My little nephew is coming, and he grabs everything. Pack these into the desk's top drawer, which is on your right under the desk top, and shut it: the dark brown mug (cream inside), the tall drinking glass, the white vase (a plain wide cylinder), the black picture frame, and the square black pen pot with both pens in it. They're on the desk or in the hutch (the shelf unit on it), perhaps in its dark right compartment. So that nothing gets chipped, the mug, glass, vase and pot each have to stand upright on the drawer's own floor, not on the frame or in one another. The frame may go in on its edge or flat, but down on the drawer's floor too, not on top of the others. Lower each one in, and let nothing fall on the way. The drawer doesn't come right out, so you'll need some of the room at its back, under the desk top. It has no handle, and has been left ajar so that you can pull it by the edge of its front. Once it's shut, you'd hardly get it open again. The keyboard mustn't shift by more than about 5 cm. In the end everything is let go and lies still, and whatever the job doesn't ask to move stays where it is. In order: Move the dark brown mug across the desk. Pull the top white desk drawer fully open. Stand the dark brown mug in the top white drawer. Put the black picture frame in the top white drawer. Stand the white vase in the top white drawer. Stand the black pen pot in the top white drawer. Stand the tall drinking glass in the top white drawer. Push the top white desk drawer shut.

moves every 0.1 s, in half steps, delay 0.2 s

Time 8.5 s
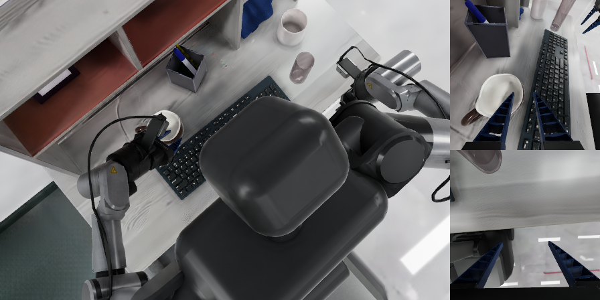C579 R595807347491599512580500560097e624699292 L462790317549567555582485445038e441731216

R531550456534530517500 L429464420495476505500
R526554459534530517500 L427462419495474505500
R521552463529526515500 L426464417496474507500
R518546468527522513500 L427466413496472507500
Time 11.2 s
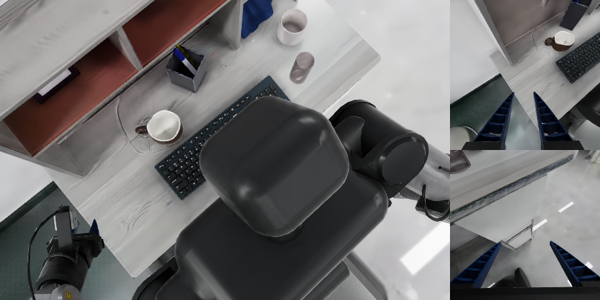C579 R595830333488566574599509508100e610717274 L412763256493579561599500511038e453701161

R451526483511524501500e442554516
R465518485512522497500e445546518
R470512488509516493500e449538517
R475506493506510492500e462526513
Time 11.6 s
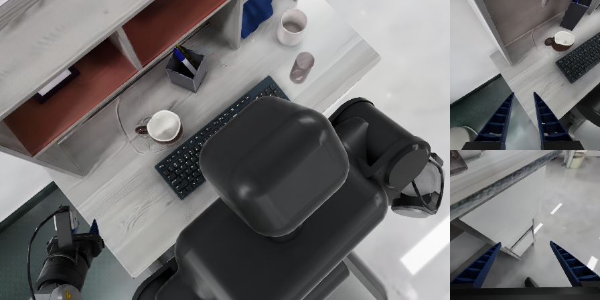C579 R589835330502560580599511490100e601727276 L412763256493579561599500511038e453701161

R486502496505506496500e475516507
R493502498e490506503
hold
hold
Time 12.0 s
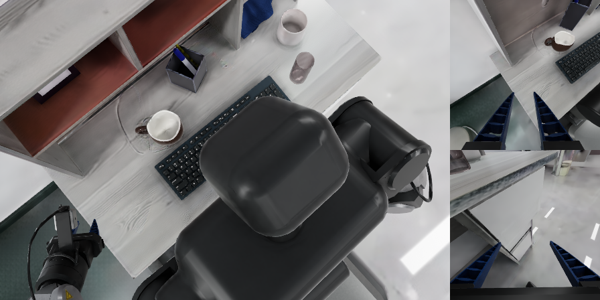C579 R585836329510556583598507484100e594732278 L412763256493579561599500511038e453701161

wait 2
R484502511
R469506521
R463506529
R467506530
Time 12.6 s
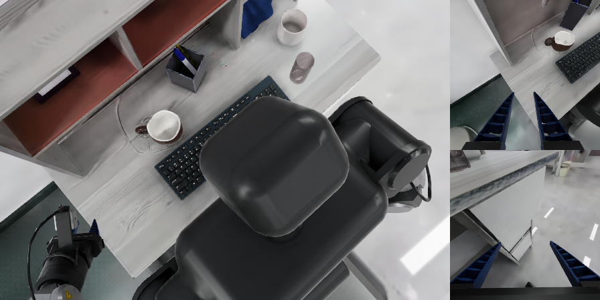C579 R584836330510556582598506484100e593733279 L412763256493579561599500511038e453701161

R481504528
R489502528
R499500525
R501498527
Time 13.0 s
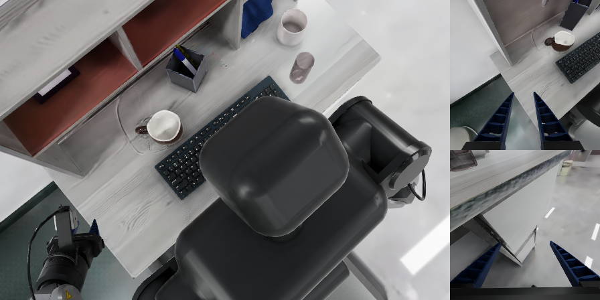C579 R579837335510556582598507483100e590734281 L412763256493579561599500511038e453701161

R502498522
R502498520
R501498512
R502498506
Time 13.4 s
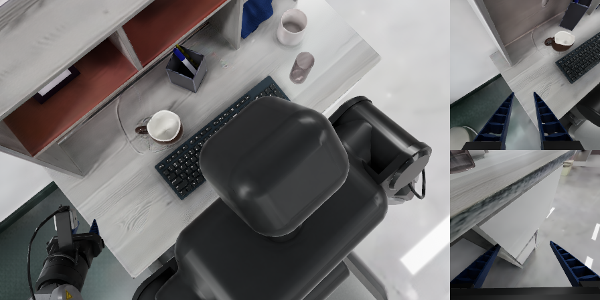C579 R579837339510556582598507483100e591734283 L412763256493579561599500511038e453701161

R506500498
R510500493
R515500487
R518498482
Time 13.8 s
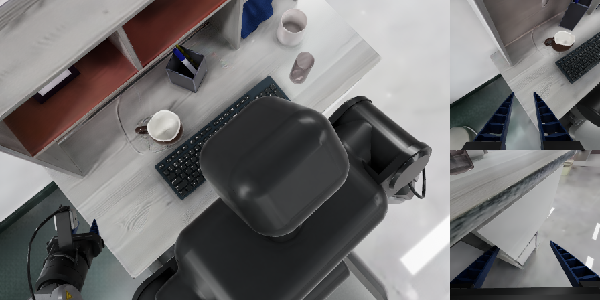C579 R579837340510556582598508483100e591734283 L412763256493579561599500511038e453701161

R527498471497500497500
R540500459495500497500
R557500444487500498500
R569498435478500496500
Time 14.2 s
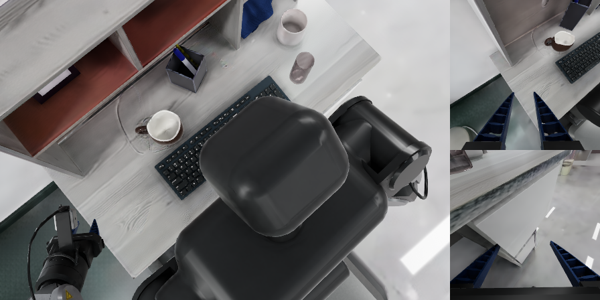C579 R581837336509556582598508483101e593733282 L412763256493579561599500511038e453701161

R577496426474500495500
R581496421474500497500
R583496420474498497500
R583496420474498495500
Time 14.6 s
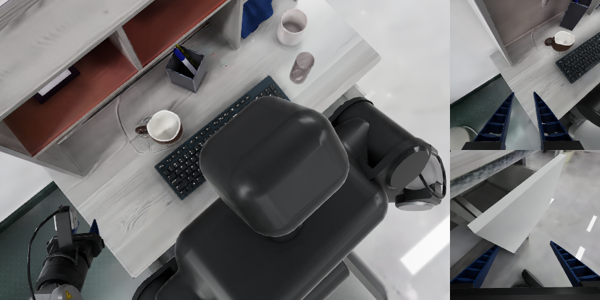C579 R593837321509569572598505483101e604724279 L412763256493579561599500511038e453701161

R577494426476500496500
R572494432479500498500
R563496445484498496500
R553496454489498497500
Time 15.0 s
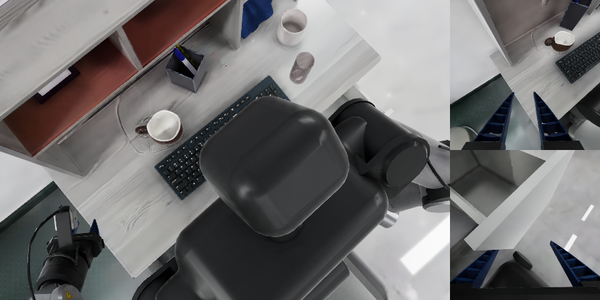C579 R606837307508580559599502484101e612717278 L412763256493579561599500511038e453701161

R543496467495498497500
R538496473
R531498479
R528498482
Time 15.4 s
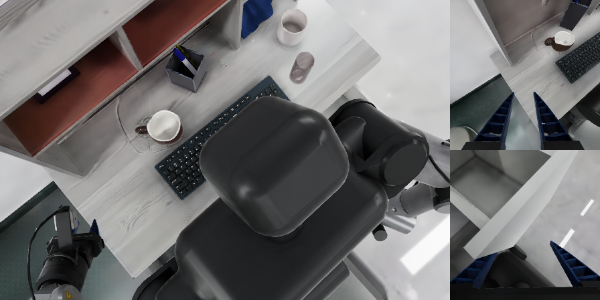C579 R612836300507583555599501485101e615714278 L412763256493579561599500511038e453701161

R522498490
R517496495
R514496498
R514496498
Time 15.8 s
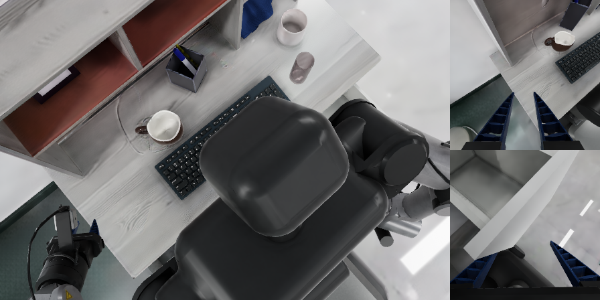C579 R615836297508583555599501485101e614714277 L412763256493579561599500511038e453701161

R512498499
R512498499
R511498501
R511498501
R511498501
R513498496
R519498493
R520496488
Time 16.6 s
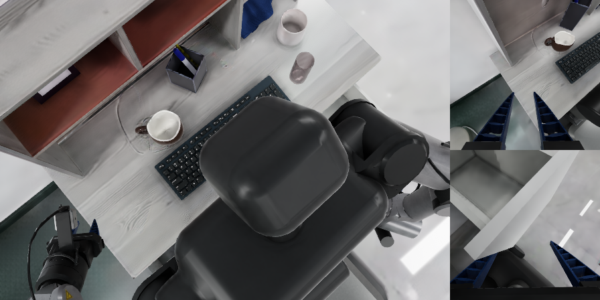C579 R615836297508583555599501485101e614714276 L412763256493579561599500511038e453701161

R520496488
R505494488
R490492488
R487478485
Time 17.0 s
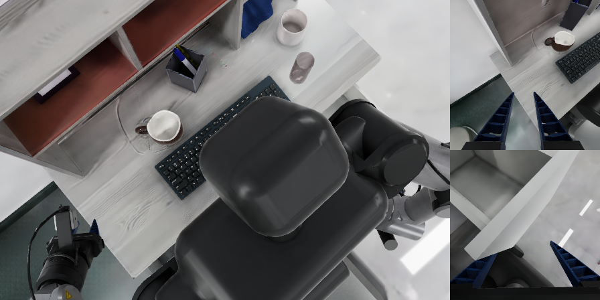C579 R617836295508583556599500486101e614713275 L412763257493579561599500511038e453701161

R484466486
R488446487500500500460
R487430485501500502460
R468426490502490506460
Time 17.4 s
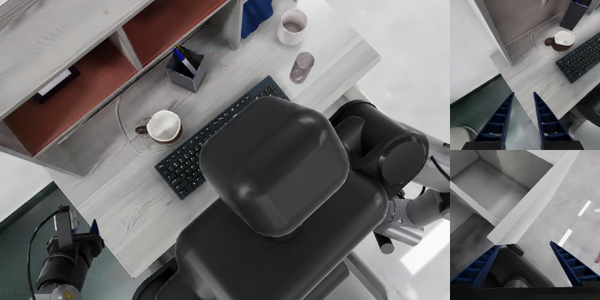C579 R614831292509583555599499485094e617710274 L412763257493579561599500511038e453701161

R452428499502478508470
R426426509503472512482
R411422517506468513493
R394434528507466517500
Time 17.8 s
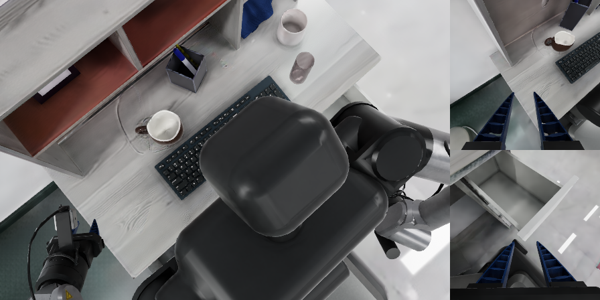C579 R604814292497582558600504499040e623698277 L412763257493579561599500511038e453701161

R387448534507466517500
R379464541507464519500
R374472546507464519500
R375474550509462516500
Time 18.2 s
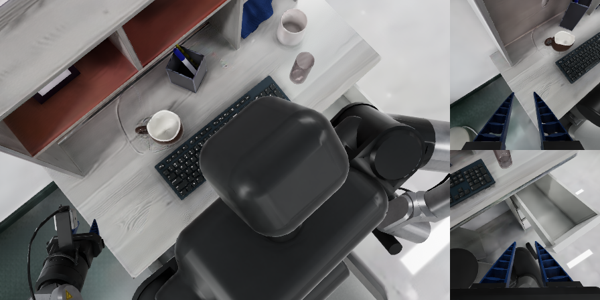C579 R585804298477578558597513521038e626694283 L412763257493579561599500511038e453701161

R373474551509462518500
R373476551509460516500
R373476551510458514500
R371474551512458511500
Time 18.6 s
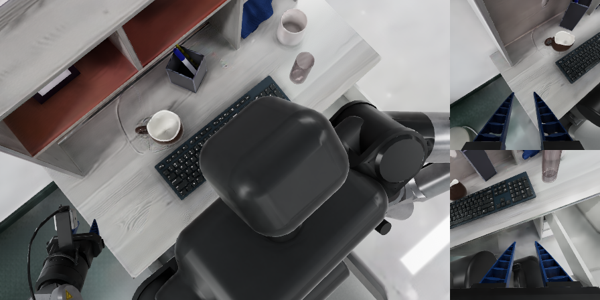C579 R560799306453571552586522547038e625696292 L412763257493579561599500511038e453701161

R371474551511458509500
R371472549510458507500
R370472547512456505500
R368472546512456505500
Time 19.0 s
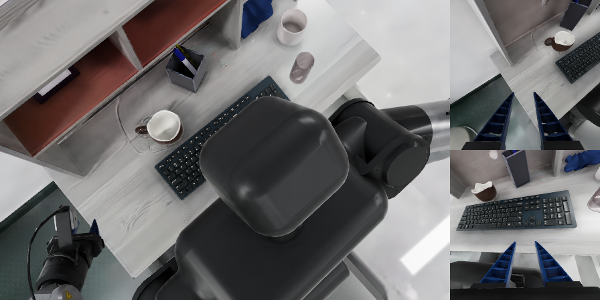C579 R536796315435565539566522572038e622701305 L412763257493579561599500511038e453701161

R366470547513456502500
R366470540514456498500
R363468537516454498500
R361466537518454497500
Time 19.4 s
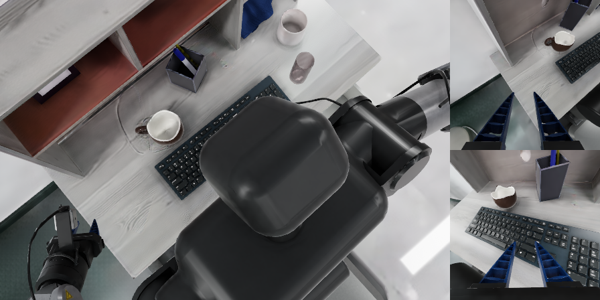C579 R508792324426565520537514592038e609705325 L412763257493579561599500511038e453701161

R364468541521454494500
R363470539523454493500
R362472535523454493500
R373480530523458493500
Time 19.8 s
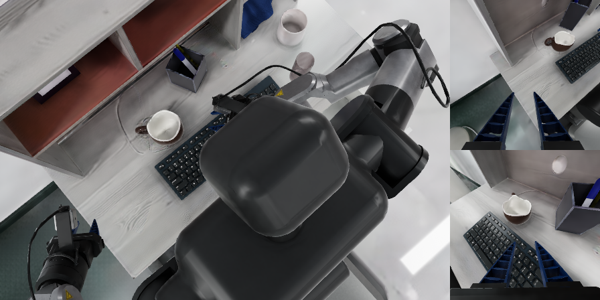C579 R486789330426567505511504599038e589704344 L412763257493579561599500511038e453701161

R385486528525462493500
R410500519521468492500
R426504517519474493500
R451508512515482496500
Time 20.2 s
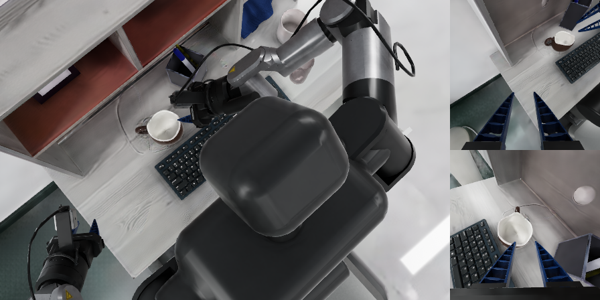C579 R463787335431572495483489598038e561696355 L412763257493579561599500511038e453701161

R462506507512488497500
R484506501506494498500
R491496498
hold
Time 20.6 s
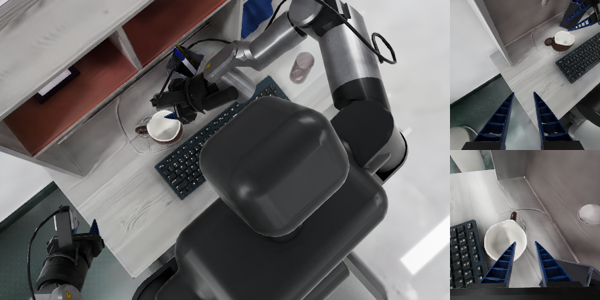C579 R454789337435575495471481594038e547692355 L412763257493579561599500511038e453701161

hold
hold
R487520499500492500500
R475540501500486500500
R476550503500492500500
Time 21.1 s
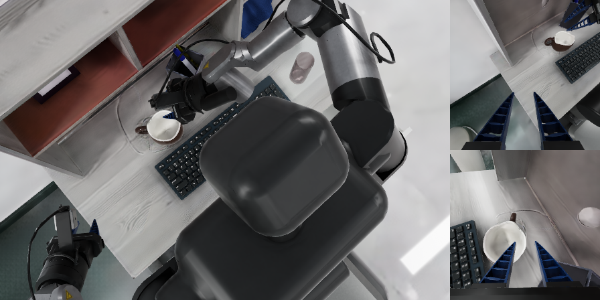C579 R453790337434575493469481593038e545693354 L412763257493579561599500511038e453701161

R479548500
R488542495
R490530494
R493514498500500500462
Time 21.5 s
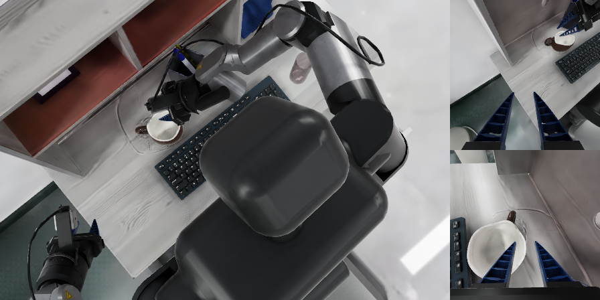C579 R449799337435575491466481592038e540697352 L412763257493579561599500511038e453701161

R498506499500500500462
R498502499500500500477
R499502498500500500492
R499502498500500500492
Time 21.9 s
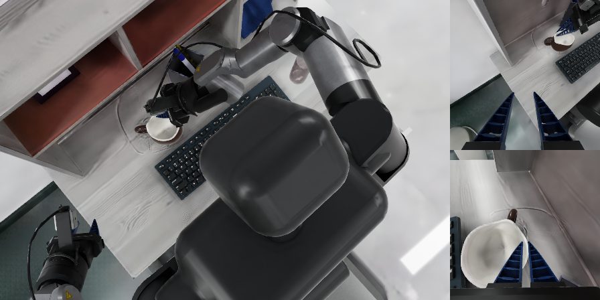C579 R448801337435575491466481592009e539700350 L412763257493579561599500511038e453701161

R502502499500500500492
R502488499
R502474499
R500462500
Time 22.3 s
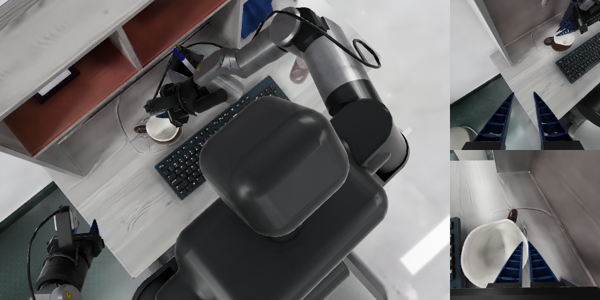C579 R448801337434575491466481592009e539699351 L412763257493579561599500511038e453701161

R497458503500500500494
R497472505500500500495
R497486503
R498496501
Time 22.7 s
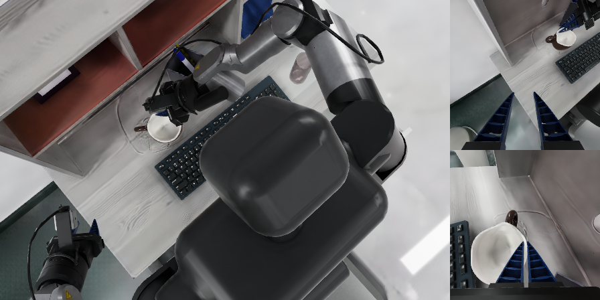C579 R448795337435575491466482592005e539695352 L412763257493579561599500511038e453701161

R498496501e506506500
R496496501e506506500
hold
hold
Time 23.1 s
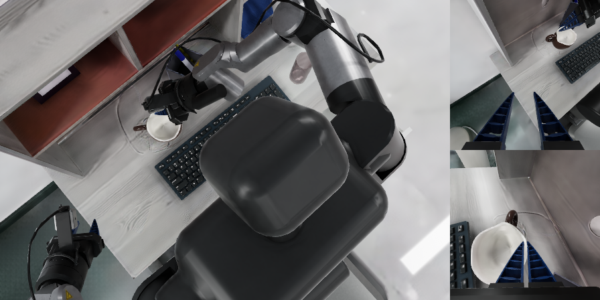C579 R448794337435575491465481592005e539694353 L412763257493579561599500511038e453701161

hold
hold
hold
hold
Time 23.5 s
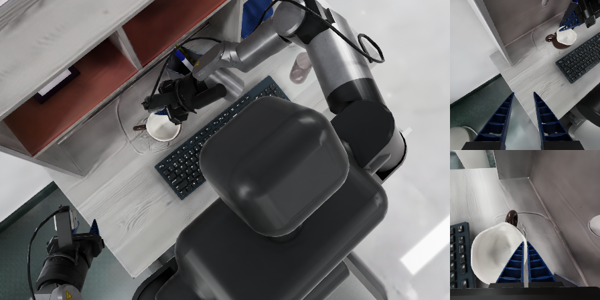C579 R448794337435575491465481592005e540694353 L412763257493579561599500511038e453701161

hold
hold
R514484492498502499496
R527468484496506499496
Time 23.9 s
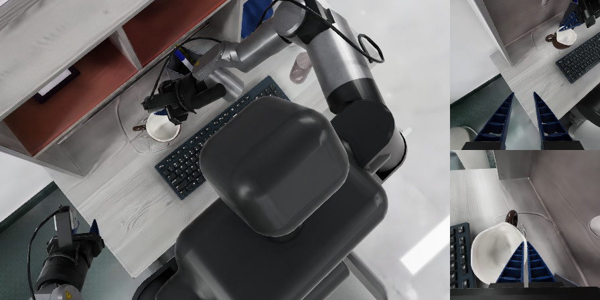C579 R448794337435575490465482592005e540694353 L412763257493579561599500511038e453701161

R530466489484516496496
R532474501474524495496
R540478516473528493496
R546478516475528493496
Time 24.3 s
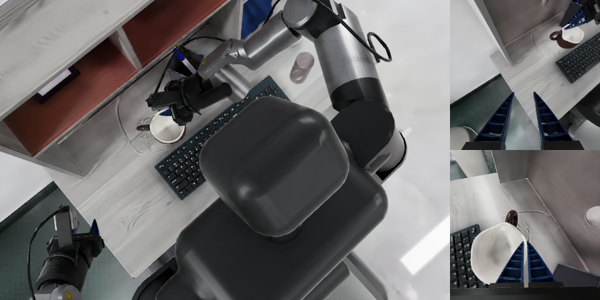C579 R453790335436576490474490596005e546691355 L412763257493579561599500511038e453701161

R572480519482530495496
R596484523486532496496
R620496520491532496496
R625498514498528499496
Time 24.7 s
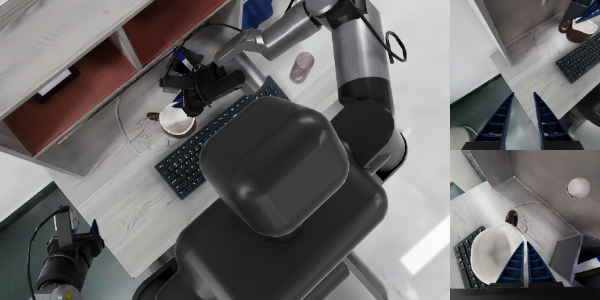C579 R465785340437577493496506600005e558687357 L412763257493579561599500511038e453701161

R631506506498526499496
R630508503498524501496
R633512500498526499496
R634514495497526497496
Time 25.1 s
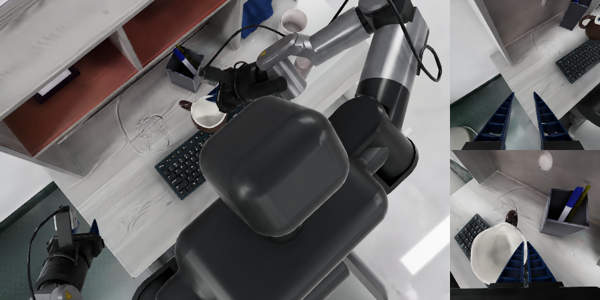C579 R490785344437577504516508598005e583687354 L412763257493579561599500511038e453701161

R635512493498524499496
R635512493499524498496
R638514488497526497496
R637512486497526497496
